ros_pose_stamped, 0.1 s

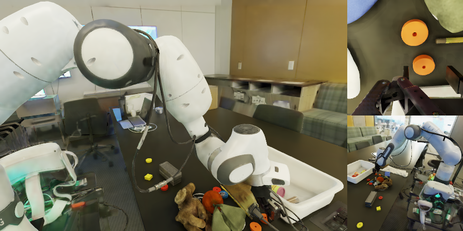R 716 -129 36, 28 -4 -96, 14 99 0, 54. Camera 262 -432 552, 39 87 -30, 91 -42 -6
pose: {position: {x: 0.7164, y: -0.1294, z: 0.0363}, orientation: {x: 0.068, y: 0.988, z: -0.009, w: 0.140}}
gripper: {position: 0.0539}

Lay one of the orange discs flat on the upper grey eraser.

pose: {position: {x: 0.7162, y: -0.1308, z: 0.0369}, orientation: {x: 0.067, y: 0.988, z: -0.010, w: 0.140}}
gripper: {position: 0.0536}
